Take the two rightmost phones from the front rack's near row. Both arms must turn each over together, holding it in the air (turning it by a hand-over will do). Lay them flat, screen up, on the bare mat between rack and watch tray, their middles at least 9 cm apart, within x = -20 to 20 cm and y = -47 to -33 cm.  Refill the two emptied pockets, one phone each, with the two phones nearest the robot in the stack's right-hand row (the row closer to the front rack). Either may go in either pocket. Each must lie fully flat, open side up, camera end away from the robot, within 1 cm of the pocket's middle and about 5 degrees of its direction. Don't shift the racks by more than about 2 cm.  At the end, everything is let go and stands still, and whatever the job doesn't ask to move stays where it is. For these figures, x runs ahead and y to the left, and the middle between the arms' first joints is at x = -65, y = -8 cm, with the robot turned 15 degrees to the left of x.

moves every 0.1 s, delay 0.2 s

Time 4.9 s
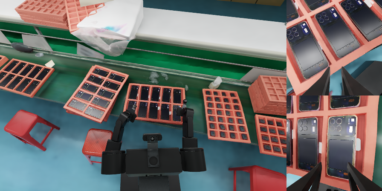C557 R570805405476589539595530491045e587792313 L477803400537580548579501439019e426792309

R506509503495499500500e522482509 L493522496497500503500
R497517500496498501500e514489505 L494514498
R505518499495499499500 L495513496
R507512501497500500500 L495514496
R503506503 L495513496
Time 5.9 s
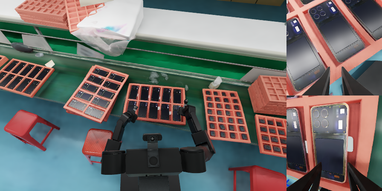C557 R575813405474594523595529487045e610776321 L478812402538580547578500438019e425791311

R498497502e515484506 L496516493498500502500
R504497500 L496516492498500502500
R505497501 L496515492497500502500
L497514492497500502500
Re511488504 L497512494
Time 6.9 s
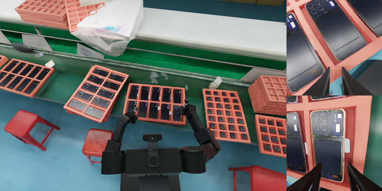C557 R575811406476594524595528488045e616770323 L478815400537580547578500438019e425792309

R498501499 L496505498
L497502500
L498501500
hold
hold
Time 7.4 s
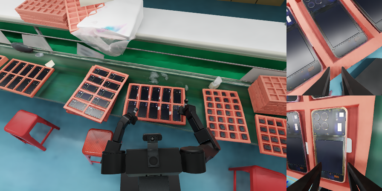C557 R574812406475594523595529488045e616770323 L477817399536581545578500438019e424792309

hold
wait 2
R500507501 L498499500
R500513502500499499500 L497498501
R499514499 L497498501
R500516498e502496504 L498501500
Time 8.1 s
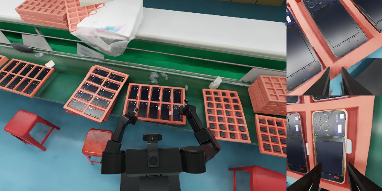C557 R575812407475594525595528489045e616770324 L477817399536581545578500438019e424792309

R500515498e503495503 L498503499
R503512497498500498500 L498503499
R506509499 L499505498
R503509498 L500506498
R503511496 L500507497
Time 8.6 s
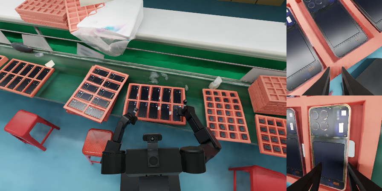C557 R573816406475594525595528490045e617769324 L477817399536581546578500437019e424792309

R502512495e502498500 L500507497
R501512493e503498499 L500507497
R503510493497500499500 L500507497
R501509495 L500507497
R501507496 L500507497
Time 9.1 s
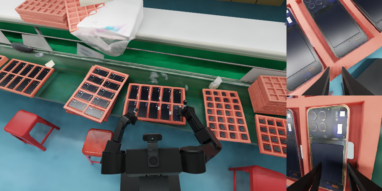C557 R574817406475593526595528490045e618768324 L477817399536581546578501437019e424792308

R502507496 L500508497
R501506496 L500507496
R501507496 L500507497
R501506497 L500507496
R501505497 L500507496
R499502499 L500507497
L500507497
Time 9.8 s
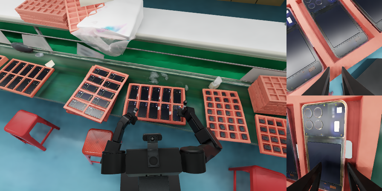C557 R574819406476594524596528489045e618768324 L477817399536581546578501437019e424792308

L500507496
R499499500 L500507496
R498496500500501500500 L500507497
R497496501 L500507497
R495497502 L500507496
R495498502 L500507496
R493498502 L500507497
R491498502 L500507497
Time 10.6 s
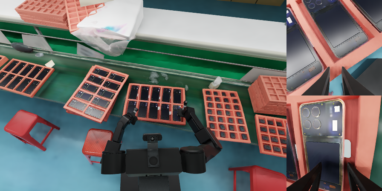C557 R575819405476594524595527487045e618768324 L477817399536581546578501437019e424792308

R490499502e499497507 L500507496
R489500501e499498505 L500507497
R488502498501498502500 L500507497
R500500500500500500500 L500507496
R500500500 L500507496
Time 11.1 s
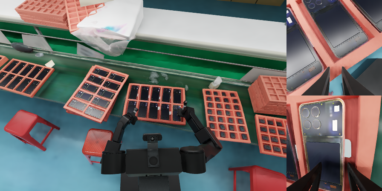C557 R574819405477594524595527486045e618768325 L477817399536581546578501437019e424792308

L500507497
L500507497
R500499502 L500507497
R500499502 L500507496
R500499502 L500507496
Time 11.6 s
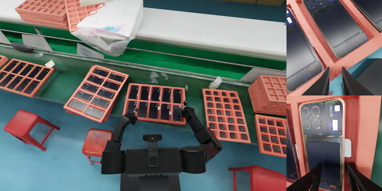C557 R574819405476594524595527486045e618768324 L477817399536581546578501437019e424792308

R500499502 L500507497
L500507497
L500507496
R498499501502499500500 L500508496
R497498501502498500500 L500509496
R495497502 L501510496
R494497501 L501510495
R493498501 L501511495
R493499500 L501511495
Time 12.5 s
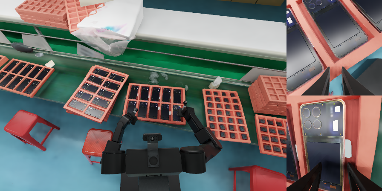C557 R574819405477594524595527487045e618768325 L477817399536581547578501437019e424792308

R492499500 L501512495
R491500500 L501512495
R490501499501498502500 L501512494
R489503498501498503500e500500500 L501512494
R487502497502498506500e501501497 L501512494
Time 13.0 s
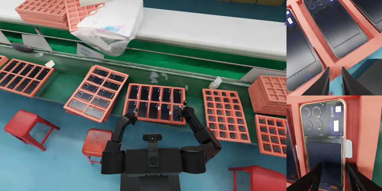C557 R574819406477594524595527487045e617768324 L477817399536580547578502437020e424792308

R487504493501498507500 L501512494
R486503491501497509500 L501512494
R484503490501497512500 L501512494
R482503489500497512500 L501512494
R481503488500498512500 L501512494497500500500
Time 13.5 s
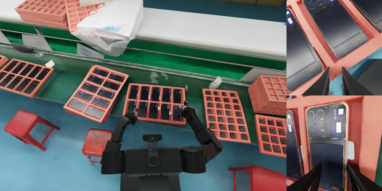C557 R573819406469591528593535487046e618768322 L477817399536580547578502437020e424792308

R480503486500497513500 L501512494
R478503485500496513500 L501512494497500500500
R478503483499496513500 L501512494497499500500
R476503482499495513500 L501512494497499500500
R476503481499494514500 L501512494497500500500
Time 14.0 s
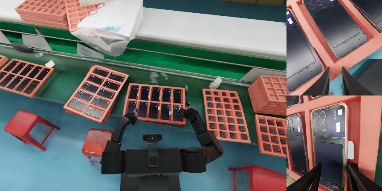C557 R574817406455583532585552487046e619770317 L477817399537580547578502437020e424792308

R477503481499495514500 L501512494497500501500
R477503482500495512500 L501512494496500501500
R479502483500495511500 L502512495496500500500
R482502485499496511500 L502512495497500500500
R485501486499496510500 L502512495496500500500
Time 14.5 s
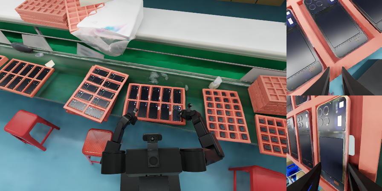C557 R573817403441574533575565490047e620771312 L477817400537580548578502437020e423792308

R487502488499496508500 L502512494496500500500
R487502491499497505500 L502512495496500500500
R488502493499498503500 L502512495496500500500
R488501493499498502500 L502512495497500500500
R488502493499498502500 L502512495497500500500
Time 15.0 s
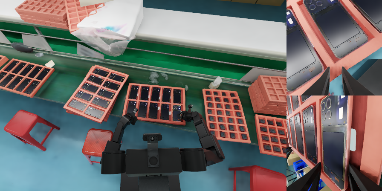C557 R572816401435569532571570491046e620772310 L477817400537580548578502437020e423792308

R488502493499498502500 L502512495496500500500
R488502493500498502500 L501512494496500500500
R488502493500497502500 L502512495496500500500
R488502493499497502500 L502512495496499500500
R490497496499498503500 L502512495496499500500
R492491498500498504500 L502512495497500500500
R490485499500498504493 L502512494497500500500
R491480501501498503493 L502512494496500500500
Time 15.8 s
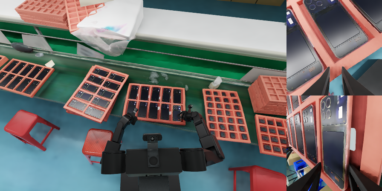C557 R572816400435569531570571490046e620772310 L477817400537580548578502437020e423792308

R489475503504497503500 L502512494496500500500
R488471503505497504500 L502512495496500500500
R487471504504497503500 L502512494496500500500
R486472504504497502500 L502512495496500500500
R484474505505497501500 L502512495497500500500
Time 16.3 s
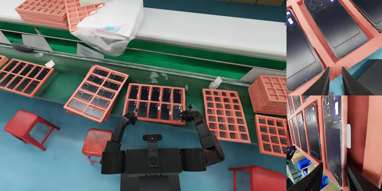C557 R572813400433568529568572487040e621772310 L477817400537580548578502437020e423792308

R483477504505497500500 L502512495497500500500
R483484503504497497493 L502512494496500500500
R484490502503497495493 L502512494496500500500
R485496501502496494489 L502512495496500500500
R489498501502497494493 L502512495496500500500
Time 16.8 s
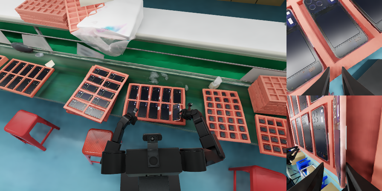C557 R569809401435570529570570488035e621771311 L477817400537580548578502437020e423792308

R492499501502498495487 L502512495496500500500
R494499501502498496491 L502512495496500500500
R495498501502497497477 L502512495497500500500
R496497501502498498482 L502512495496500500500
R498497501501499498491 L502512495496499500500
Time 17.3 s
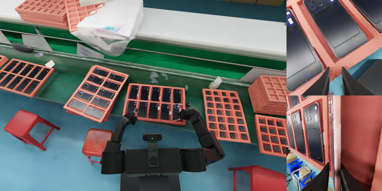C557 R567811400442576528577562489009e621770313 L477817400537580548578502437020e423792308

R500498500501499499492 L502512495496500500500
R500494500501499499492 L502512494496500500500
R500491500 L502512495496500500500
R499482500 L502512495497500500500
R498475500 L502512495496500500500
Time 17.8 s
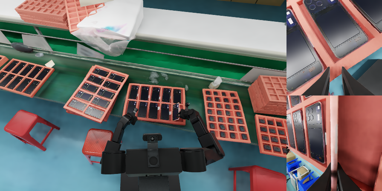C557 R567811401443577528578562489008e621770314 L477817400537580548578502437020e423792308

R499465501503498500492 L502512495496500500500
R500456504504498500492 L502512495496500500500
R500463505505498500492 L502512495496499500500
R500475505506499500492 L502512495496500500500
R501486502504499500492 L502512495497500500500
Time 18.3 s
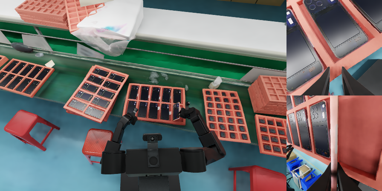C557 R567804400443578525578561487008e622768315 L477817400537580548578502437020e423792308

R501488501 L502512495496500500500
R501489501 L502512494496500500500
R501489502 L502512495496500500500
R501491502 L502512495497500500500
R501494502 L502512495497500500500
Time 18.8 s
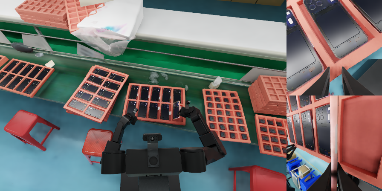C557 R566801400443578527578561489008e623767316 L477817400537580548578502437020e423792308

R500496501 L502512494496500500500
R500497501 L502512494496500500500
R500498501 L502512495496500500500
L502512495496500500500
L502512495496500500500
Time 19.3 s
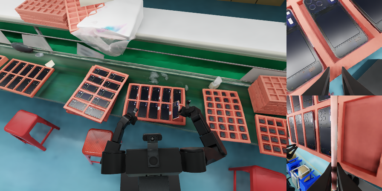C557 R567799400443577528578562491000e623767315 L477817400537580548578502437020e423792308

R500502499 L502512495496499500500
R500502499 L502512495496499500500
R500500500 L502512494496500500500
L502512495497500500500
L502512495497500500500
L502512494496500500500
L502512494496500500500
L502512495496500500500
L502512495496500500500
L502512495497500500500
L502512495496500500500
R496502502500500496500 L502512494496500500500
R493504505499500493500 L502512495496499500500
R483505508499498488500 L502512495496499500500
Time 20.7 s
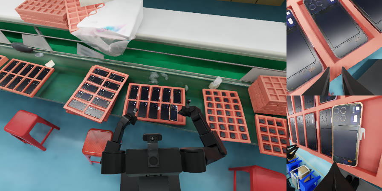C557 R567798401444578529579561490000e623766317 L477817400537580548578502437020e423792308

R478508510498498484500 L502512495497500500500
R469508511497497485500 L502512494496500500500
R467508511497497485500 L502512494496500500500
R472510511497498484500e481488543 L502512495496500500500
R473511511496498484500e479484544 L502512495496500500500
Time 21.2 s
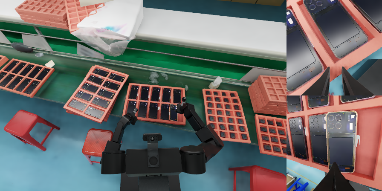C557 R563801406466590527592538487000e619763329 L477817400537580548578502437020e423792308

R478513511496498483500 L502512495496499500500
R479513510497498486500 L502512495496500500500
R482513506497499489500 L502512495496500500500
R490514502497499493500e488491518 L502512495496500500500
R494513501499499497500e494492511 L502512495496500500500
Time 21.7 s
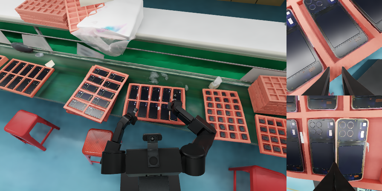C557 R552804412492597523599511487000e609757347 L477817400537580548578502437020e423792308

R499512501 L502512495497500500500
R498512500 L502512495496499500500
R498513499498500498500 L502512495496499500500
R496513498 L502512495496500500500
R493513498 L502512495496500500500
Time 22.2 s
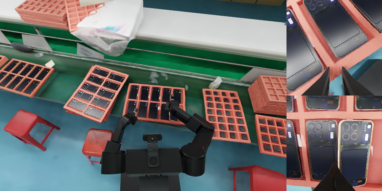C557 R552807413495597523599508487000e606755351 L477817400537580548578502437020e423792308

R493510497e496499504 L502512495496500500500
R495507497e497497504 L502512495497500500500
R499504498 L502512495496500500500
R499500502 L502512494496499500500
R499501501 L502512495496499500500
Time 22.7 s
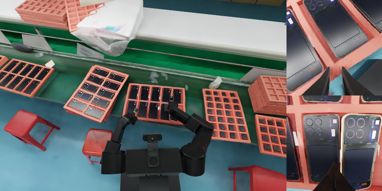C557 R550811412495598521599508488000e605755352 L477817400537580548578502437020e423792308

R499502499 L502512495497500500500
R500502499 L502512495497500500500
R500502499 L502512494496500500500
L502512494496500500500
L502512494496500500500
L502512495496500500500
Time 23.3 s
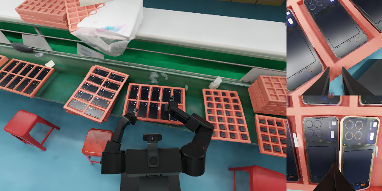C557 R550811412496598522599507488000e605755352 L477817400537580548578502437020e423792308

L502512495496500500500
R499503500 L502512495496500500500
R499506501 L502512495496500500500
R498512500 L502512495496500500500
R496515501 L502512495496499500500
R497514498 L502512495496499500500
R501510496 L502512495497500500500
R505505497 L502512495496500500500
